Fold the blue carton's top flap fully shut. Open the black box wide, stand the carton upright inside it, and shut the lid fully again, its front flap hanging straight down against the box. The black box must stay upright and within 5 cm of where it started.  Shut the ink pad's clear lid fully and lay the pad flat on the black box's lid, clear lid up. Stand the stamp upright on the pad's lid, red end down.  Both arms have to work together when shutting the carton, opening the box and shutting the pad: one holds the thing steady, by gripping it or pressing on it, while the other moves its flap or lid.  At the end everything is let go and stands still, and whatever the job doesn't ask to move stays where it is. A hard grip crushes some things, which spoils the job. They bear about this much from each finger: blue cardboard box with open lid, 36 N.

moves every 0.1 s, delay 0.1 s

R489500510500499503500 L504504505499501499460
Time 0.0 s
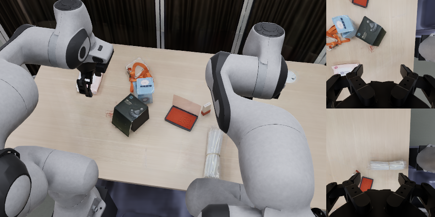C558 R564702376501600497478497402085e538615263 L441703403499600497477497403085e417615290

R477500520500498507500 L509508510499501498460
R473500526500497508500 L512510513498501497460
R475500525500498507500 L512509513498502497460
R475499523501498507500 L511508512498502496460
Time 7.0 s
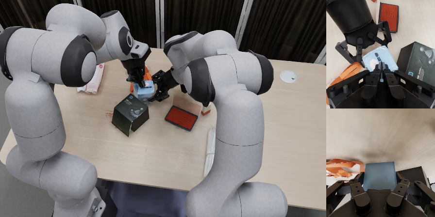C558 R484766438424564490513500401067e541641362 L479750438529593477459490409002e437618361

L500502501
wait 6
L500489500
L500477500
R500496500 L493466499498500499516
R500492500 L485464498496500499516
R506482502 L472481500493502497515
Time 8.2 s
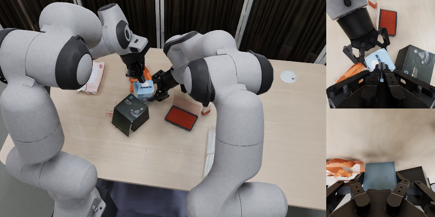C558 R484766439424564490513500401067e542640361 L477739439531592475460489409006e435617359

R511473503 L466494500492504496511
R513471503 L468501500492503496500
R516474503 L470499499492503496500
R518476504 L470497496491504496500
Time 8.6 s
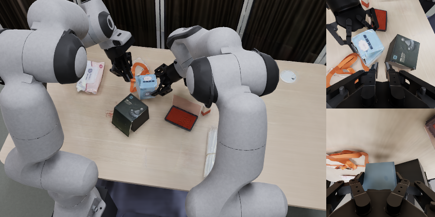C558 R488757441424565491513500401067e543636359 L465739439534587465455482412017e431618361

R516478504 L472499497493503496500
R521483507 L473504492492503496500
R527489509 L476507484491504495500
R522492507 L481506488493503497500
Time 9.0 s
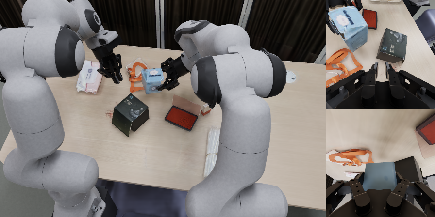C558 R497750444425565491513500401067e546634357 L453741435538579452449474418017e428621367

R521496507 L484508487494502497500
R521503508 L489509478492504496500
R522503509 L488512478492503496500
R521507506 L486514479493503497500
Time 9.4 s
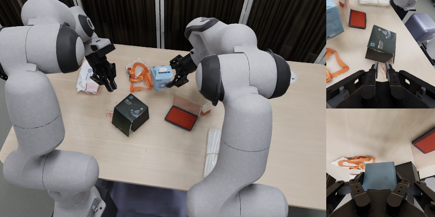C558 R505751447424565491513500401067e549636359 L448745429540572444445470422017e427624371

R516512505 L491512475493504497500
R515515506 L492513473493503497500
R514514506 L491514477494502497500
R510510503 L492508482495502497500
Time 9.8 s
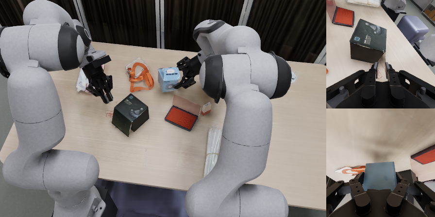C558 R513758449424565490513500401067e552641363 L443753418541564435440465428017e425627376

R506509502 L494506485495502498500
R506507502 L495505488496502498500
R506505503 L495504489497502498500
R505503502 L496502491
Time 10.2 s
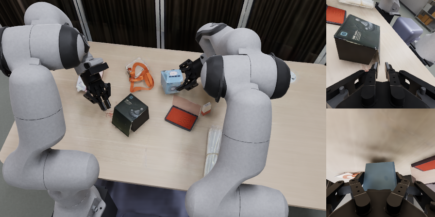C558 R516763450424565490513500401067e553645365 L441756413541558430437463432017e424630378

R503502501 L497501493498501500500
R502502500 L498499496
R502503500 L498498499
R502504500 L499497500
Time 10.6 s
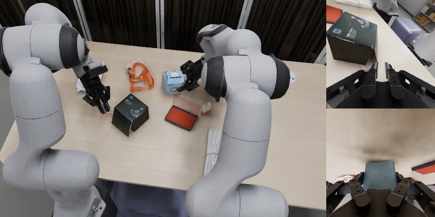C558 R516765450424565490513500401067e553646366 L441757412541557429437462433017e424630379

R502503501 L499497499
L499497499
L499497499
L499498500
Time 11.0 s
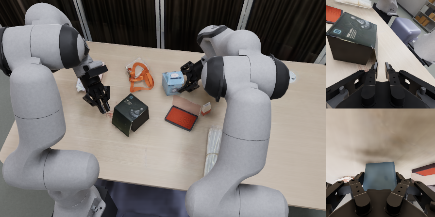C558 R516766450424564490513500401067e554647366 L441757412541557429436462433017e424630379

L499498499
hold
hold
hold
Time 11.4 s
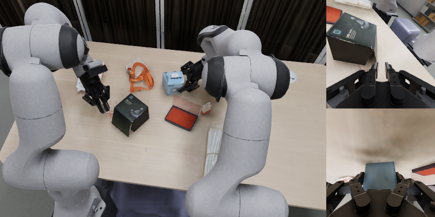C558 R517766451424564490513500401067e554647366 L441756411541557429436462433017e424630379

hold
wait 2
R500500500500500500518
R501500500500500500518
R502499500500500499518
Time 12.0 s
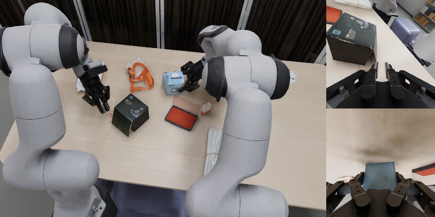C558 R517767451424565490513500401076e554647366 L441756411541557429436462433017e424630379

R500495500500499501509
R508486501
R517481502
R521473502499501501460
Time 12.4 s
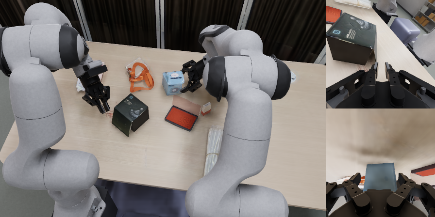C558 R521764451424565490513500401085e555646365 L441756411541557429436462433017e424630379

R516469501499501501460
R504466497500503502460
R496464493500505503460
R493470491500505504460
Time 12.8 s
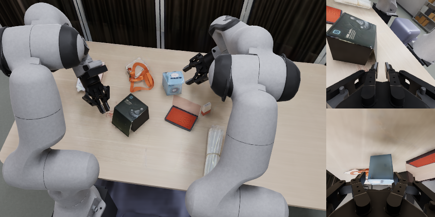C558 R525751451422563493509500400054e557640361 L441756411541557429436462433017e424630379

R488480484501505503460
R482488476501506504460
R482491475501505503464
R483492476501505503473
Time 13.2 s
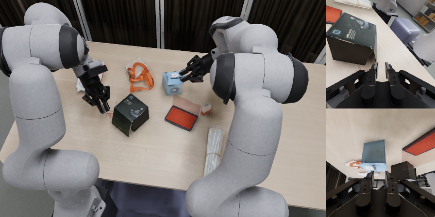C558 R519745443419559499501501400017e556631353 L441756411541557429436462433017e424630379

R482495475500505503483
R478499468501505503492
R478497469501505503500
R478496471501506504500
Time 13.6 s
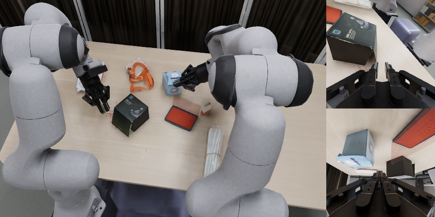C558 R512745432417556505494501400001e553625346 L441756411541557429436462433017e424630379

R479497470501506504500
R487498482501504502499
R486497482501503501499
R483496479501504503499
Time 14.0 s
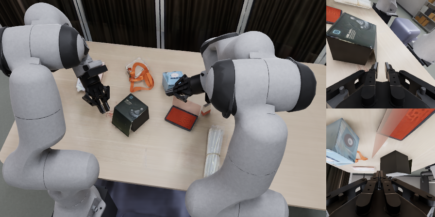C558 R505744424416553511488501401001e550620339 L441756411541557429436462433017e424630379

R477498467501505503499
R486497480501504502499
R488497484501504502499
R484499479501505503499
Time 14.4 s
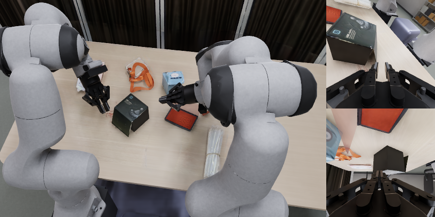C558 R499744415415550516482501402001e548617333 L441756411541557429436462433017e424630379

R478502467501505503499
R478502469501505503499
R480503474501506503499
R482506475501505503499
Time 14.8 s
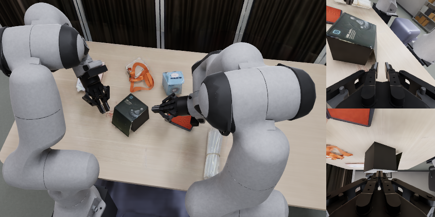C558 R491746404414547521476500403001e545615330 L441756411541557429436462433017e424630379

R488502483501503502499
R491501489501503502499
R492502490501503502499
R489505484501503502499
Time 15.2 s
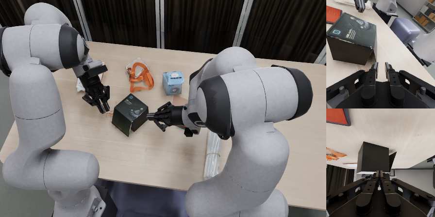C558 R486749396414545526471500404001e544614328 L441756411541557429436462433017e424630379

R491503489501502501499
R494501494501502501499
R495500495
R495501495501502501499
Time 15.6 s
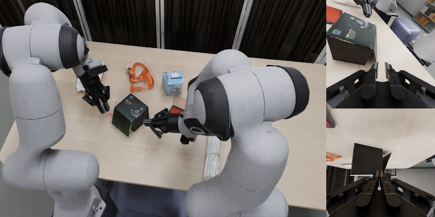C558 R483750392415544528469500405001e543614329 L441756411541557429436462433017e424630379

R495501494
R495501494501502502499
R495500495
R497500497
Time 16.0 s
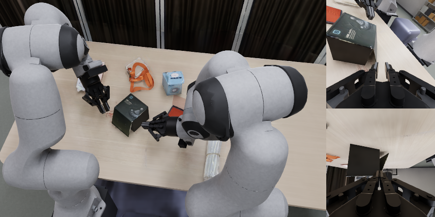C558 R481751390415543530467500406001e542614329 L441756411541557429436462433017e424630379

R498499499
R499498501
R499498501
R499498501
R499498501
R499498500
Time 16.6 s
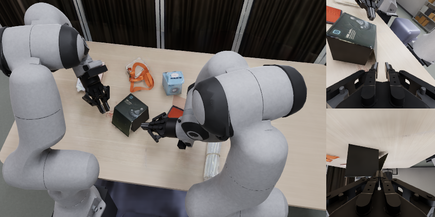C558 R481751390414542530467500406001e542615329 L441756411541557429436462433017e424630379

hold
hold
hold
hold
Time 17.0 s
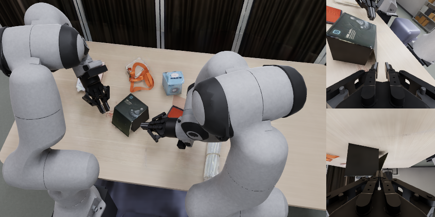C558 R481751389414542530467500406001e542615329 L441756411541557429436462433017e424631379

hold
R498503502 L502513499
R496506504 L503523497
R495507504 L504522497500499499500
R495508504 L505515497
R496507504 L504510498
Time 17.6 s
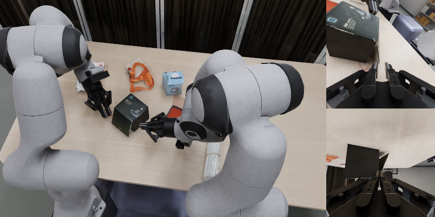C558 R480753390414542530467500406001e542616332 L442764410541557429437462433017e425633382

R496506504 L504509497
R496507504 L506506496
R495507504 L507501496
R496507503 L506500496
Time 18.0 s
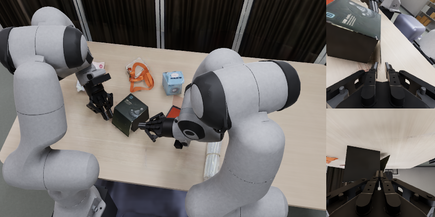C558 R478755392414542530467500406001e542617335 L443766408542557429437462432017e425634383

R497504503 L505500496
R498502503 L504500496
R497502504 L506500495
R497503503 L505500497
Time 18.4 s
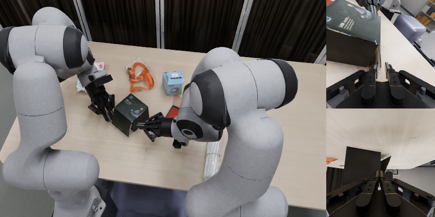C558 R477756393414542530467500406001e541618337 L445766406542557429437462432017e426633382

R496503503 L503500500500499501483
R496501503 L501500502500499501483
R497501503 L501500501500500500486
R498501501 L501500500499500500495
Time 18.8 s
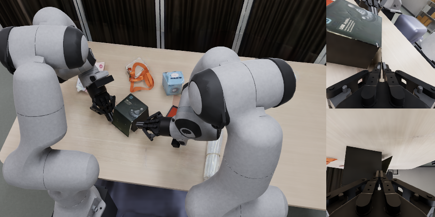C558 R476756394414542530467500406001e541619338 L446766406542557430437462432003e426633381

R499502501
hold
hold
hold
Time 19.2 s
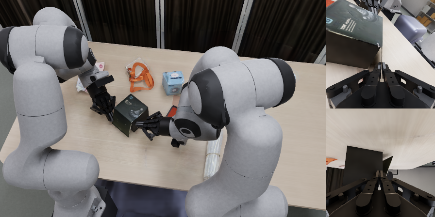C558 R476756394414542530467500406001e541619338 L446766406542557429437462432003e426633381

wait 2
R498500502
R495500505
R496500504 L500494500
R497500502 L501488500
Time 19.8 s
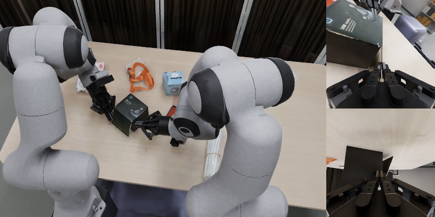C558 R475757395415542530467500406001e541619338 L446766407542557429437462432003e426632381

R498499501 L503478499499500501497
R498499501 L503473500497500502497
R498499501 L502474498492500507497
R498499501 L500477497488501511497
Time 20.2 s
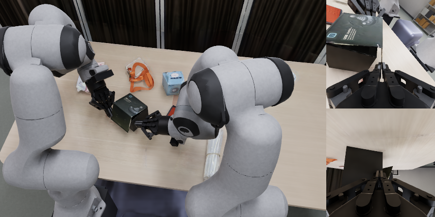C558 R474757395415542530467500406001e541620339 L446758407540556427439457433003e426630378

R499499502 L501479498486501512497
R499499502 L502479498485501512497
L502480499485500512497
L503480500486500512497
